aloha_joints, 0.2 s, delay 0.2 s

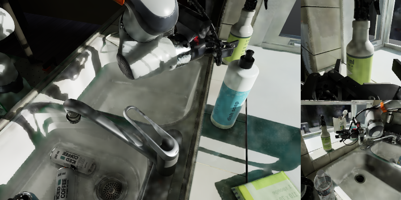R joints -10 24 18 -101 115 132 41, 784 207 209, 64 77 -3, 77 -64 -1, 88. Camera 744 -413 515, -21 67 -71, 95 31 1
[-0.183, 0.426, 0.313, -1.765, 2.006, 2.296, 0.719, 1.00]

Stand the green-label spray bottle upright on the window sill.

[-0.189, 0.410, 0.309, -1.781, 2.008, 2.270, 0.718, 1.00]
